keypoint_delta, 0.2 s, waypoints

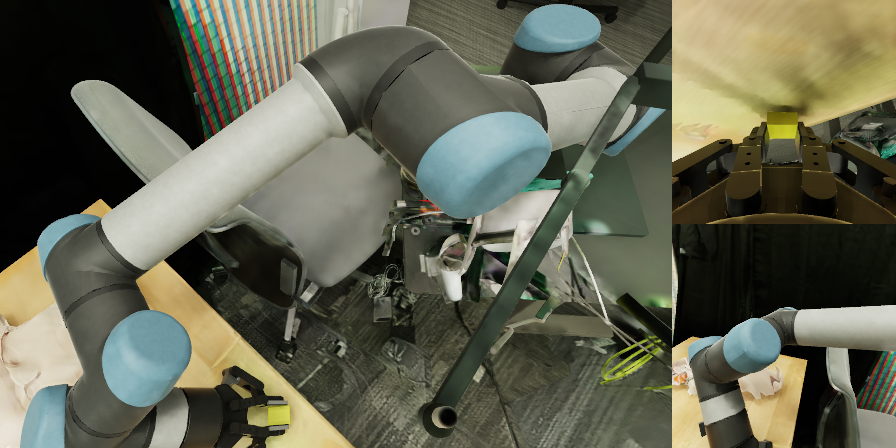R -84 682 41, 70 71 7, -11 0 99, 24. Camera 689, 1 89 46, 100 -1 0

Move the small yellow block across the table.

R501505501502501484499501516
